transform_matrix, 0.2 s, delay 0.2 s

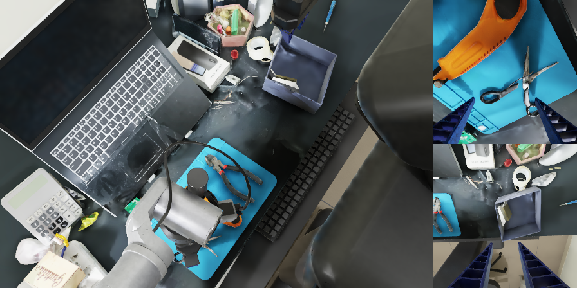R 314 -274 247, 0 0 -100, 1 -100 0, 41. L 276 165 18, 0 0 -100, -78 62 0, 96. Camera 149 219 955, 20 -27 -94, -81 -59 0
right matrix: 1.000 0.006 0.005 0.314 0.006 -1.000 0.000 -0.274 0.005 0.000 -1.000 0.247; gripper: 0.041
left matrix: -0.622 -0.783 0.004 0.276 -0.783 0.622 -0.001 0.165 -0.002 -0.003 -1.000 0.018; gripper: 0.096

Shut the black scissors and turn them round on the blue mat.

right matrix: 1.000 0.005 0.004 0.314 0.005 -1.000 0.002 -0.274 0.004 -0.001 -1.000 0.247; gripper: 0.042
left matrix: -0.619 -0.786 0.001 0.275 -0.786 0.619 0.000 0.165 -0.001 -0.001 -1.000 0.012
